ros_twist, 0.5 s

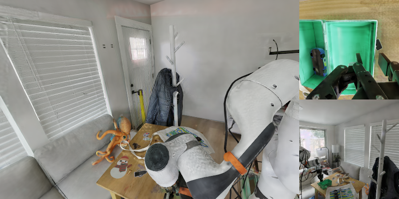R 382 234 40, 2 -41 -91, -8 91 -41, 34. Camera 242 572 604, 52 -78 -35, -85 -53 -9

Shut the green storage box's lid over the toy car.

twist: {linear: {x: 0.000, y: 0.000, z: 0.000}, angular: {x: 0.00, y: 0.00, z: 0.02}}
gripper: {position: 0.000}
